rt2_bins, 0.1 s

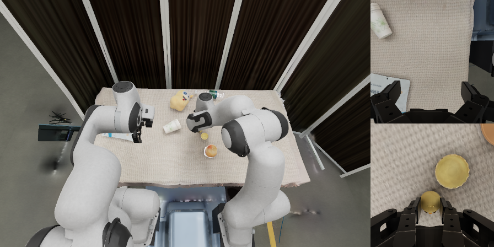R 518 -63 36, -1 0 -100, -93 37 0, 26. L 325 249 303, -1 -2 -100, -100 0 1, 85. Camera -114 42 1134, 52 -1 -86, 3 -100 3

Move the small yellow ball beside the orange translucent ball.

0 128 128 134 128 128 128 178 128 128 128 128 128 128 0
